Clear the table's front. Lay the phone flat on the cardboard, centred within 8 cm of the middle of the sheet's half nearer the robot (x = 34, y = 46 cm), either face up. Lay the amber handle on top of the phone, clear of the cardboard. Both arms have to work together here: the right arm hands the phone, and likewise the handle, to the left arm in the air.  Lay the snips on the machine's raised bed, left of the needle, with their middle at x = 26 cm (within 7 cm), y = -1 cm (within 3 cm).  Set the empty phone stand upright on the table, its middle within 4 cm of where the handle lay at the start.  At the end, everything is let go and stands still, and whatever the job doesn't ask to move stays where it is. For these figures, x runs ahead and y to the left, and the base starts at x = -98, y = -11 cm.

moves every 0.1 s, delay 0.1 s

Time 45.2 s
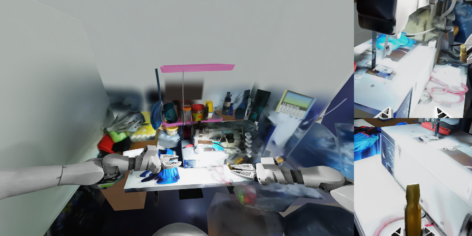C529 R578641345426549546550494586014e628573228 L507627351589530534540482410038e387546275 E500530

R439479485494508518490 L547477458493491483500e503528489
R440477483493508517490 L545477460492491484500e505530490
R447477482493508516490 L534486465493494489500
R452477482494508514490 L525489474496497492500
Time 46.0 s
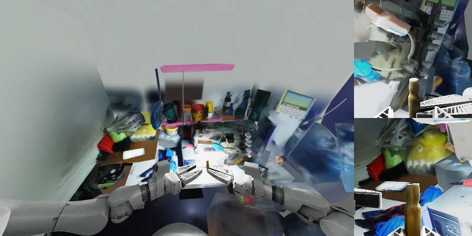C529 R540624335420526555560528575014e622574209 L528616332588511545546460421038e389559272 E500530

R502501501
R502501502
R502501502
R502501502
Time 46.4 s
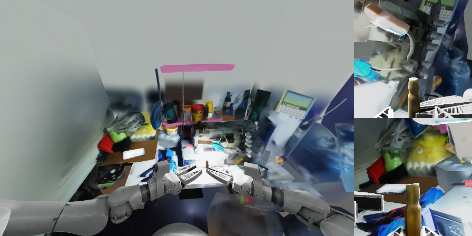C529 R540624335421525555561529574014e621575208 L528616332589510545545460420038e389559272 E500530

hold
hold
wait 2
L510501505499499499500
L519502510498499499500
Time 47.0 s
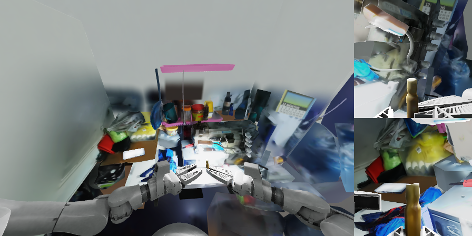C529 R540624335421525556561528574014e621575208 L529616332588510546545460420038e390560273 E500530

L526502513497500499494
L527502516497500500494
L523501514
L518501511
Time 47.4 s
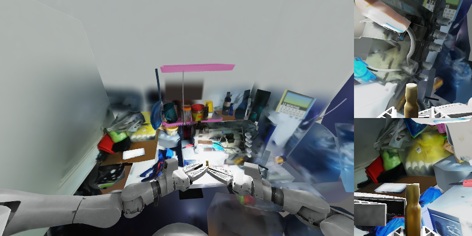C529 R540624335421525556561528574014e621575208 L538618336588511546546457422031e394565277 E500530

L509500507500500500468
L503500504500500500468
L501499501500500499487
L501499501500500499487
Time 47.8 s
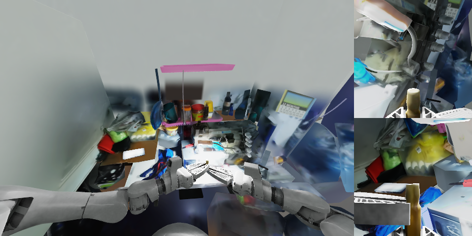C529 R540624335421525556561528574014e621575208 L541618339588511546546457422014e397567280 E500530

L500498501500500500487
hold
hold
hold
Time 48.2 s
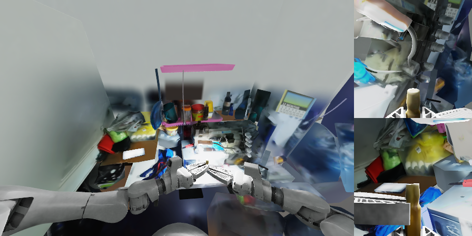C529 R540624335421525556561528574014e621575208 L541618339588511546546457422014e397567280 E500530

hold
R500500499500500500523
R500500499500500500523
R500500500500500500520
hold
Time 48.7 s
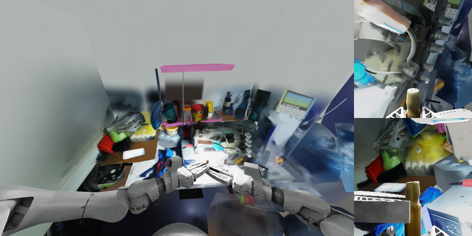C529 R540624335421526556561528574034e621575208 L541618339588511546546457422014e397567280 E500530

hold
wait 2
R509497493 L489501497
R519494487 L477501493501501501490
R535499488499505500506 L463509507504506507490
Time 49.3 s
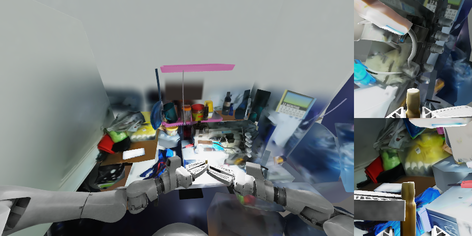C529 R543623334421525556561527574035e621574206 L538617338588511546546457422014e395564279 E500530

R548504493497511500506 L455518521506510513490
R557511506495518499512 L447522538507511517490
R560516516494522498509 L446522541508511518490
R560517519494523498513 L444520543507510519490
